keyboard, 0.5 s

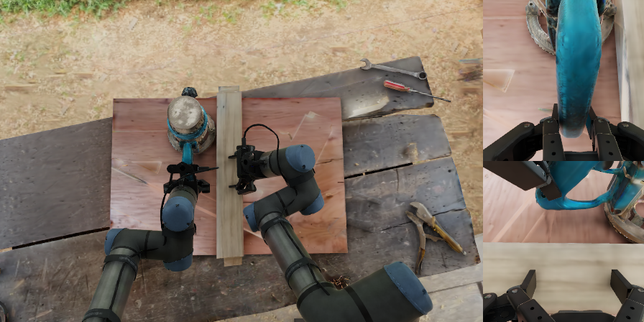R -33 1398 209, -65 76 -2, -2 0 100, 88. L -160 1369 179, -2 91 40, 100 1 2, 31. Camera 1457, 0 98 17, 100 0 0

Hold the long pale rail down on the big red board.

L> w14 x11
